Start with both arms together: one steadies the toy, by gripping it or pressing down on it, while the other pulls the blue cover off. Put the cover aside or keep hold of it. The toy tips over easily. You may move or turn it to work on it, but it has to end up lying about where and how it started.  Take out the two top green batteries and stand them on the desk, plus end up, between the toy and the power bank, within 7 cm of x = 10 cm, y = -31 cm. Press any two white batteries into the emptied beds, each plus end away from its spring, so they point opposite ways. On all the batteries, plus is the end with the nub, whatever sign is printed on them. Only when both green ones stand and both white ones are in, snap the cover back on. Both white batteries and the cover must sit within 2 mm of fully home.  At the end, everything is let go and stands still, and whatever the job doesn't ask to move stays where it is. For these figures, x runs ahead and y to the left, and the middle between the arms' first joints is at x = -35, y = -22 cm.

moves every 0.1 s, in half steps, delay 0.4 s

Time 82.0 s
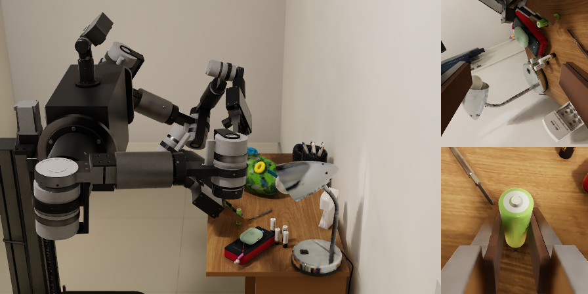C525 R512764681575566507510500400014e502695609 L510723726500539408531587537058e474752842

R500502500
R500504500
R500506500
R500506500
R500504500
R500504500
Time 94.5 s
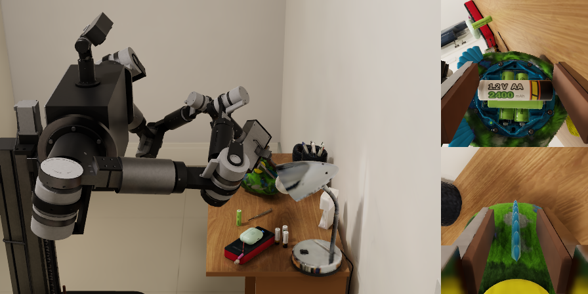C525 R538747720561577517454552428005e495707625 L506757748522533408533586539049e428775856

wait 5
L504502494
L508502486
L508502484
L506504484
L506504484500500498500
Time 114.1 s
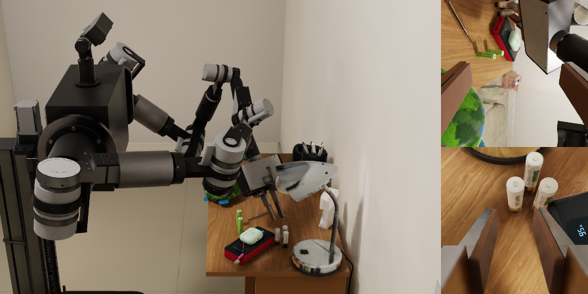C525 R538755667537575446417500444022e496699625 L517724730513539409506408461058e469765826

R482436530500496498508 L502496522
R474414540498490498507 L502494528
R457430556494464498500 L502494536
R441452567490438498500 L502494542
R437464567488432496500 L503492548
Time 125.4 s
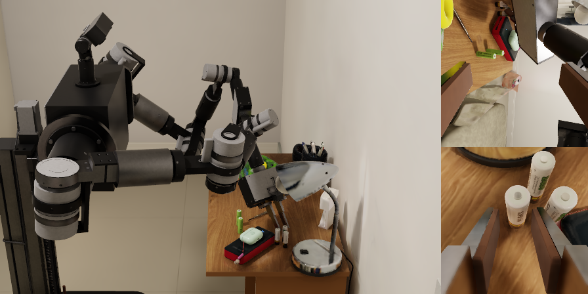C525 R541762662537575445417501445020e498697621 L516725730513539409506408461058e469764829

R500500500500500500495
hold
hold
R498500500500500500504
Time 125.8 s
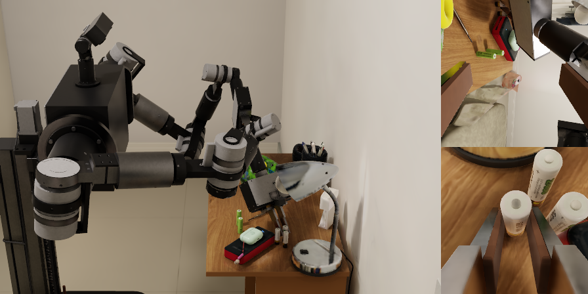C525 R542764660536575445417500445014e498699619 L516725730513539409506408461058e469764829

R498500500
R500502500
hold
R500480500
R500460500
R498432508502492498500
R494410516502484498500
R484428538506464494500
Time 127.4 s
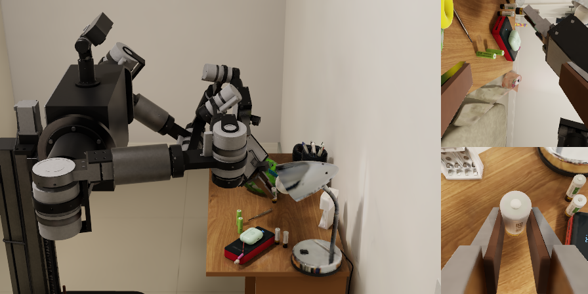C525 R534741678566573483461514409014e502686608 L516725730513539409506408461058e469764829

R467474558510442490500
R467472558510442490500
R467474558510442488500
R467476556508442488500
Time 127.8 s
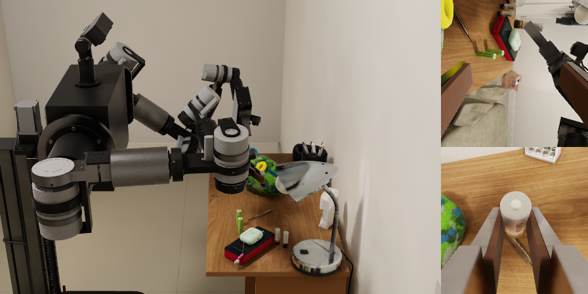C525 R526735692571567522508523403014e503684597 L516725730513539409506408461058e469764829

R465476556508442490500
R475484560508448492500
R485494564508456492500
R499508548504478496500
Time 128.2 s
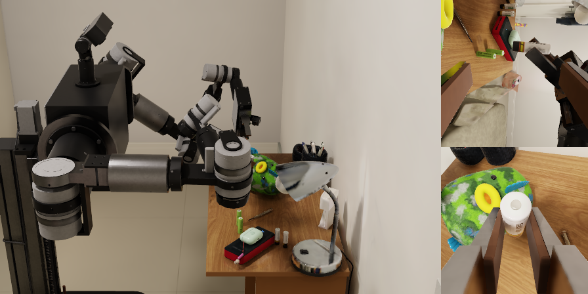C525 R518729707557558558554527420014e504686584 L516725730513539409506408461058e469764829

R512520530
R504512516
R500504502
hold
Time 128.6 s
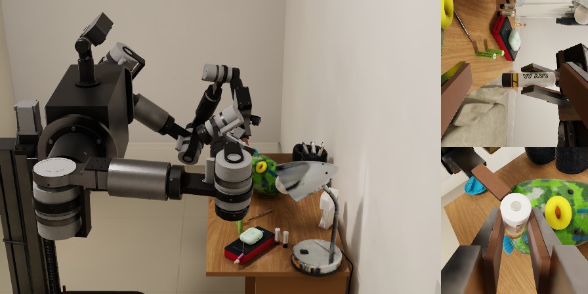C525 R513726720535551579580527447014e504689578 L516725730513539409506408461058e469764829

hold
L502506488
L502512476498498502500
L502514474
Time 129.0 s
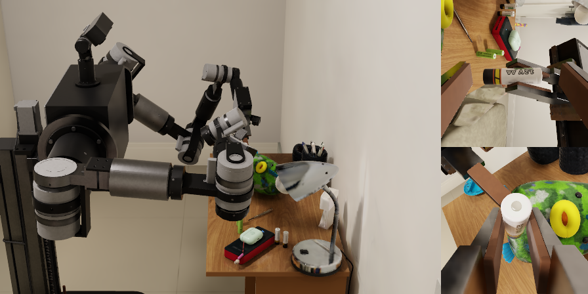C525 R514728723534551579581527447014e504691581 L516725730513539409506408461058e469764829

L500514474
L500508486500500500485
L500502498500500500485
L500498500500500500494
L500498500500500500494
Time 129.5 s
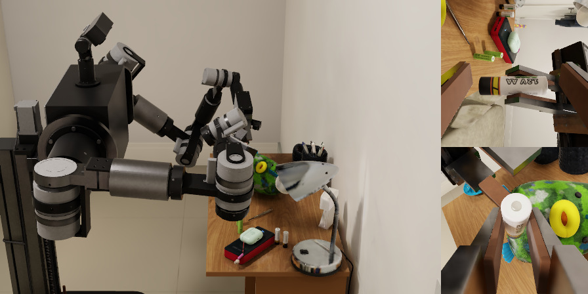C525 R514728723534551579581527447014e504691581 L517727725514539409507408462058e468765826

L500500500500500500494
L500500500500500500504
hold
hold
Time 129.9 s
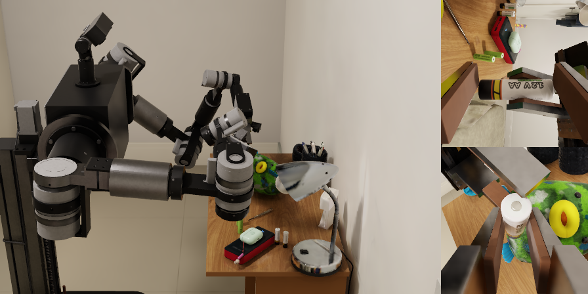C525 R515728723534551579581527447014e504691581 L517728724514539409507408462049e468766825

hold
L500500500500500500514
hold
L500500500500500500495
L500500500500500500490
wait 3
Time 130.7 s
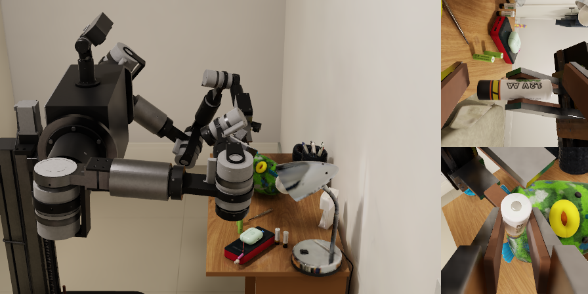C525 R515728723534551579581527447014e504691581 L517727724514539409507408462059e468766825

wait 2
L498500500
L498500500500500500490
L500500500500500500490
L500500500500500500494
L498500500500500500494
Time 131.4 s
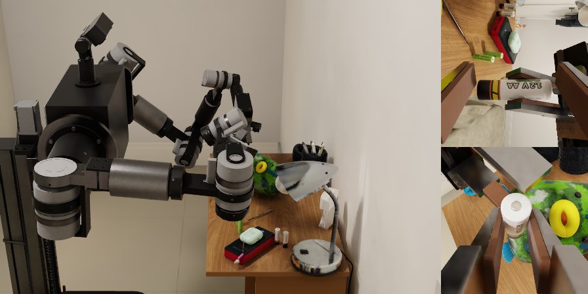C525 R515728723534551579581527447014e504691581 L517727724514539409507408462053e468766825

L498500500500500500494
L500500500500500500504
hold
hold
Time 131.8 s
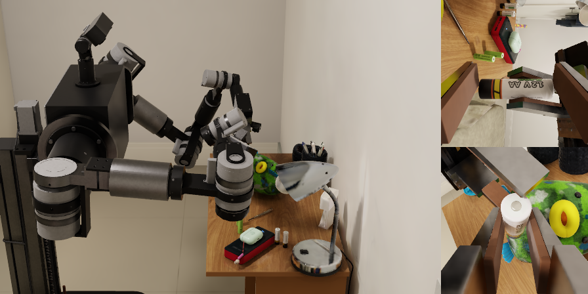C525 R515728723534551579581527447014e504691581 L517728724514539409507408462049e468766825

hold
L500500500500500500514
L500500500500500500505
hold
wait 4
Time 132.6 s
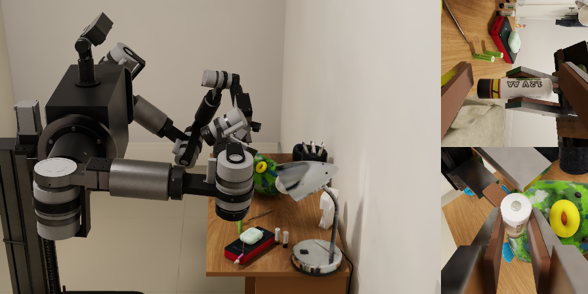C525 R514728723534551579581527447014e504691581 L517727724514539409507408462056e468766825

L498500498
L498498498
L498498498500500500488
L498500498500500500488
L500500498500500500494
L500498498500500500494
L498498500500500500494
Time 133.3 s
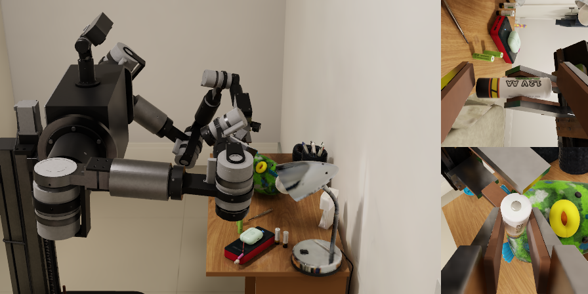C525 R514728723534551579581527447014e504691581 L517727724514539409507408462052e468766825

L498500500500500500504
L500500498
hold
hold
R500500500500500500514
R498500500500500500513
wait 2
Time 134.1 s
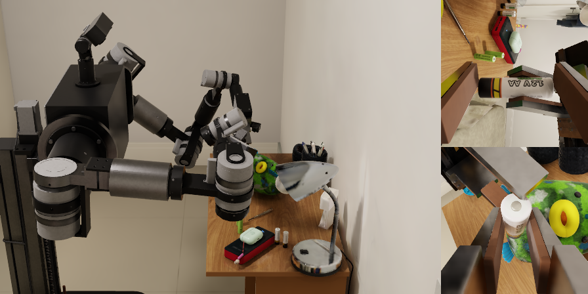C525 R515728723534551579581527447014e504691581 L517728724514539409507408461049e468766825

hold
hold
R498496494
R494490486
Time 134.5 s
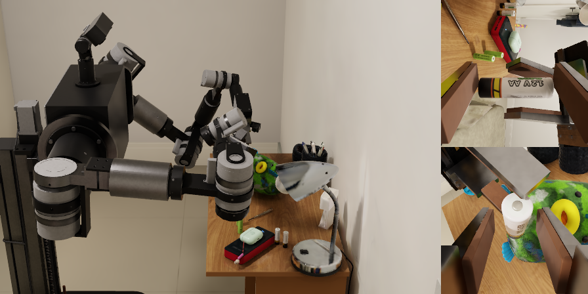C525 R514728723534551579581527447027e504691580 L516728724514539409507408461049e468766825

R492484478
R490480472
R500478464502514506500 L496496508502508482500
R514478460504528512500 L492494516504518464500
R522484470506534514500 L486494528507528444500
R528490480506536516500 L482494536507536424500
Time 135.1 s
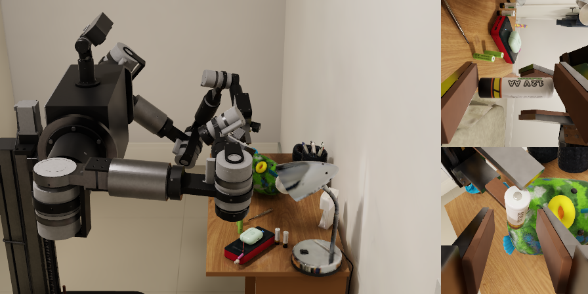C525 R513726720534551579581527447027e504689578 L516728724514539409507408461049e468765825

R528492486506536516500 L482500540507538418500
R528494486506538516500 L480506542507538418500
R524500492506538516500 L479512544507538418500
R522506498506536516500 L479514544505538418500
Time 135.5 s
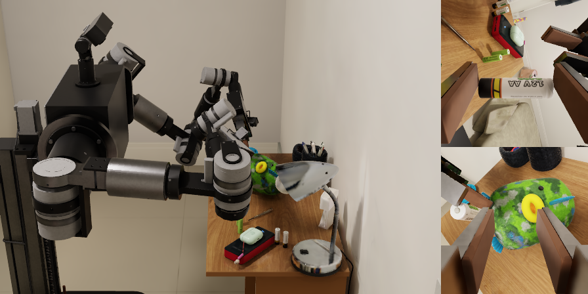C525 R517722712546553571564536432027e504687577 L514726728512538408467414460049e467765830

R516512506506536518500e499492556 L480516542505536418500
R514516510506538518500e497494564 L482518540505536416500
R512518512504536516500 L486522536505536416500
R510522516506536516500 L490528532505534416500
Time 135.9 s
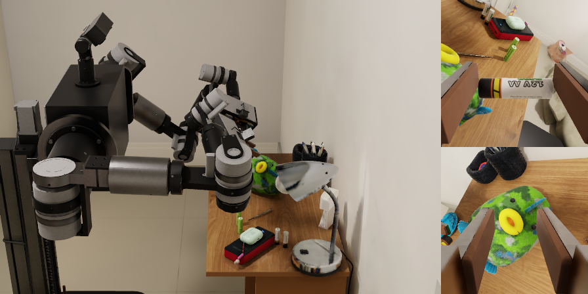C525 R523722709558557558535546418026e504687586 L509727737508536407412459477049e462766839

R508524520506538516500 L492534526505532414500
R506526522506538518500 L496538522503532414500e460516520
R506526520506536518500 L498540520503532416500e460516518
R506526520504536516500 L500544518503530416500
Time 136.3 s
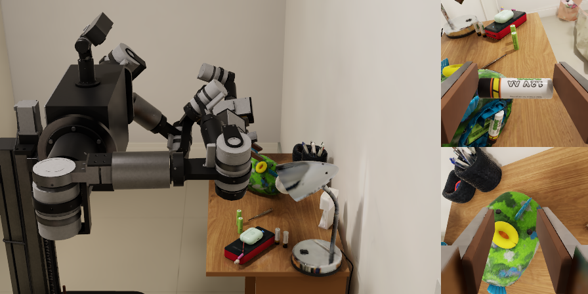C525 R527727711566564539499553415026e503688602 L505733746505536407406533508049e454769845

R508528520504536516500 L504548514503530414500
R508528520506534516500 L506550510505528414500
R512528514504524512500 L514554498507522416500
R516528510502514506500 L520560488507518420500
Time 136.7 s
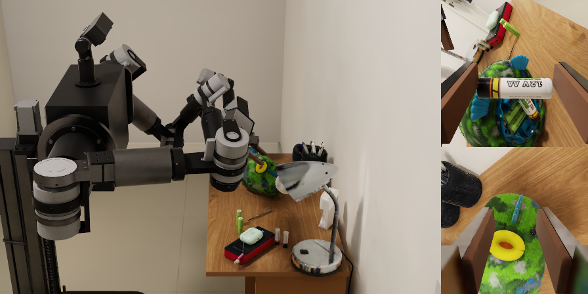C525 R529733715566572522467554422026e500691616 L504741751505535406454584528049e446774846

R514520506502506502500 L516548486505512442500
R508514504 L512534488502508462500
R504506500 L506518494502504482500e488502504
L500506500e498496510
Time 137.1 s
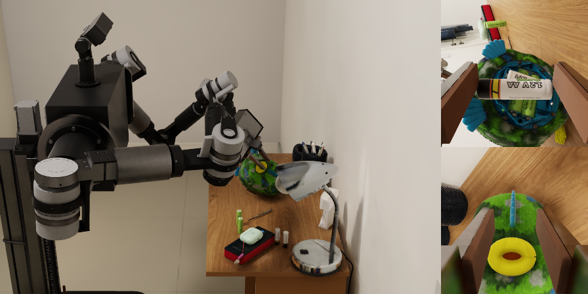C525 R532738717562577512449552432026e496693626 L507752751510534407514592535049e439778844

hold
hold
hold
R512514502
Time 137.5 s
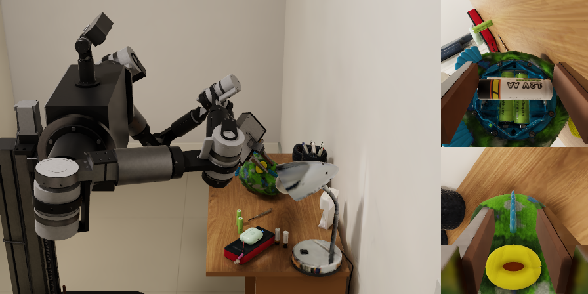C525 R533741718562577512448552433026e496695627 L509758749514533407537585536049e434781843

R524528506
R524530506
R522528504
R512516502498500500474
R502504500498500500474
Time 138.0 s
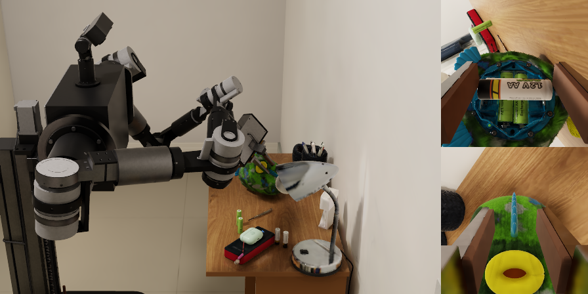C525 R536744719562577512448552433026e496696627 L509758749514533407537585536049e434780843

hold
hold
hold
hold
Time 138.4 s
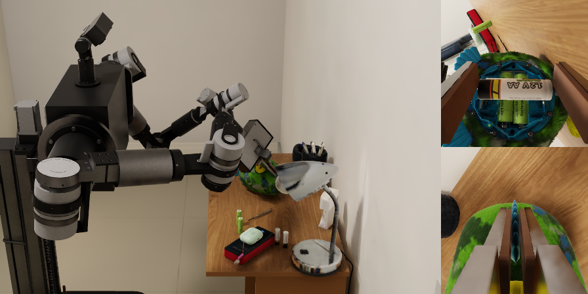C525 R539747720562577511448552432002e495698627 L509758749514533407537585536049e434780843

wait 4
L506498496
L512498490
L514498488
L514496488
L512498490
L512498492
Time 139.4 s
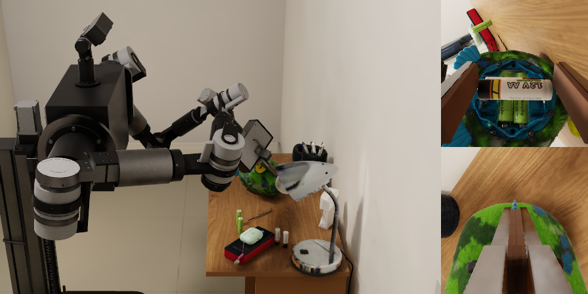C525 R539747720562577511448552432000e495698627 L510758749514533407538585536049e435780843

L510498492
L508498494
L506500494
L506500494
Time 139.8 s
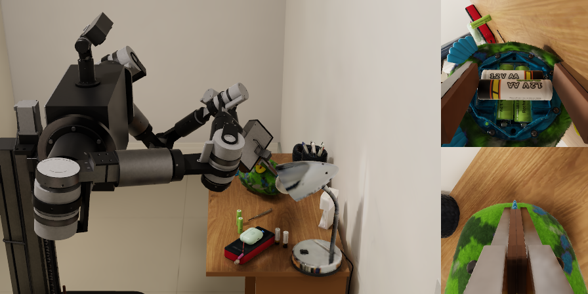C525 R539747720562577511448552432000e495698627 L513757746514533407538585536049e438780841

L508498494
L508498494
L504500496e502496508
Le498496510
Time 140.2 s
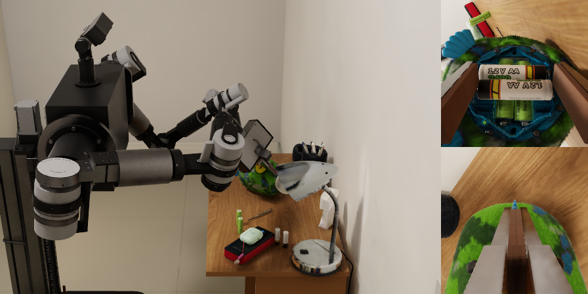C525 R539747719562577511448552432000e495698627 L515757745514533407538585536049e440779840

hold
hold
hold
L500500500500498500514
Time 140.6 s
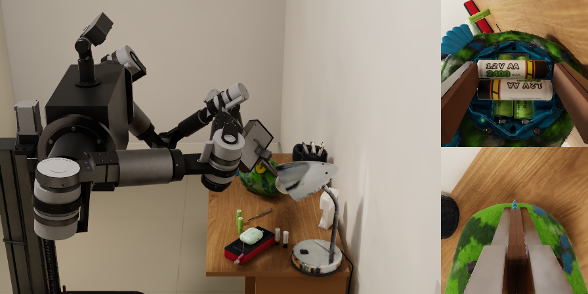C525 R539747719562577511448552432000e495698627 L516757744514533407538585536049e441779840

L500500500500498500508
hold
hold
hold
